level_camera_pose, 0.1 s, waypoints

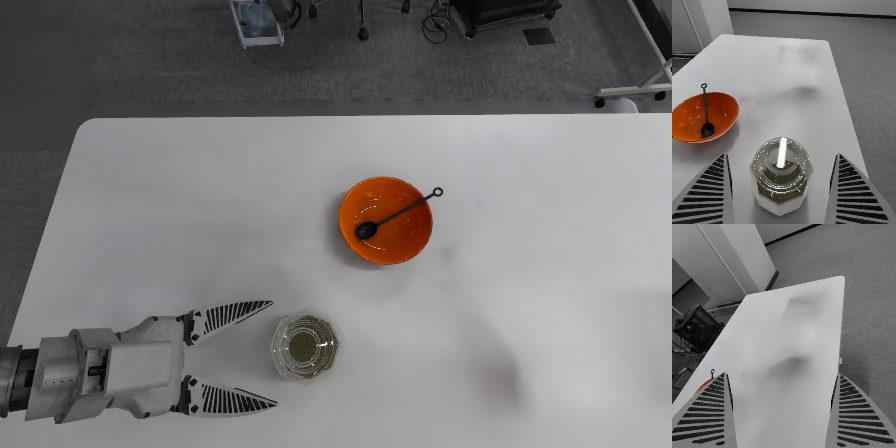R 128 343 -235, 61 62 48, 28 40 -87, 119. L -96 475 -15, 75 66 7, 11 -1 -99, 119. Camera 705, 0 94 34, 100 0 0
R532586191561562548528540413119 L476619246575566507511499401119

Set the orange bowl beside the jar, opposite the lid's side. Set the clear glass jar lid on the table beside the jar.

L476620245574567506509499400119
